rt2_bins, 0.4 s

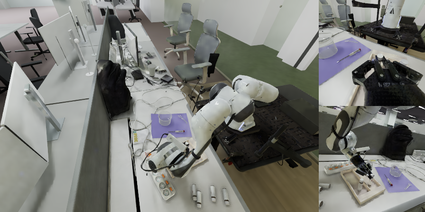R 438 82 74, -79 -46 -41, -50 87 0, 22. Camera 746 550 931, -18 -71 -68, -97 25 -1

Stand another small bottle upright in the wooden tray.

0 128 128 122 128 128 128 242
